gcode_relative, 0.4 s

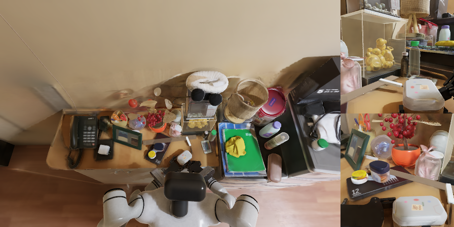R 243 -70 33, 65 55 -53, 65 -76 0, 0. L 249 -19 17, 71 -68 -18, -69 -72 0, 60. Camera 23 34 1190, 42 2 -91, 5 -100 0

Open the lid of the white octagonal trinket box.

T1 G91 G1 X13.1 Y11.0 Z21.4 A0.0 B0.0 C-0.1 S0.0
T2 G91 G1 X0.0 Y0.0 Z0.0 A0.0 B0.0 C0.0 S18.4
